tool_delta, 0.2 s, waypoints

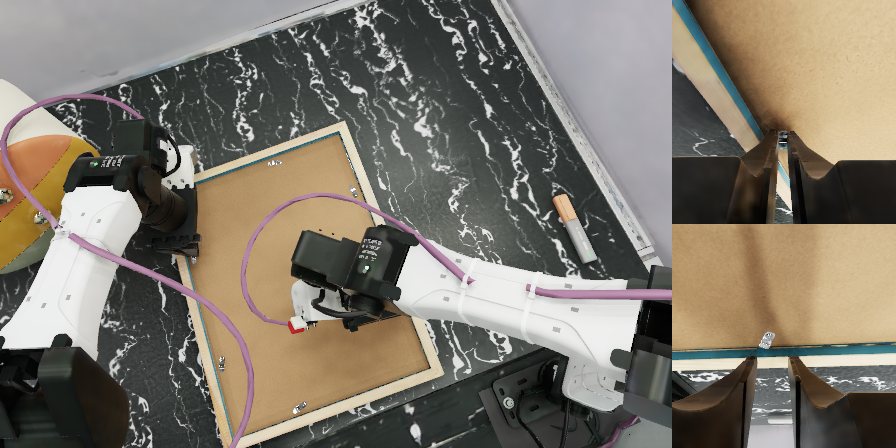R 85 694 103, 4 100 0, -25 1 97, 24. L -236 731 185, 7 99 9, 100 -8 6, 7. Camera 757, 0 96 29, 100 0 0

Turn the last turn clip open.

R506494494500505493501 L500500500500500500493
